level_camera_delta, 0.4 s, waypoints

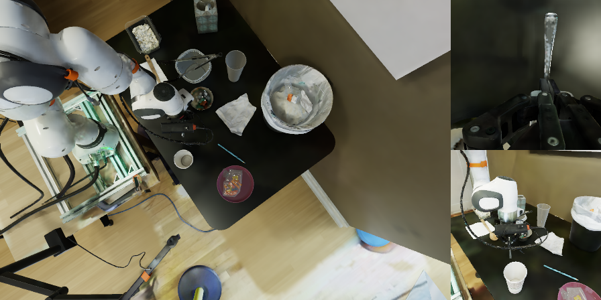R -196 1038 276, 0 100 -2, -100 0 -3, 5. Camera 1104, 2 99 12, 100 -2 0

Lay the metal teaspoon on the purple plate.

R497495500500501500495
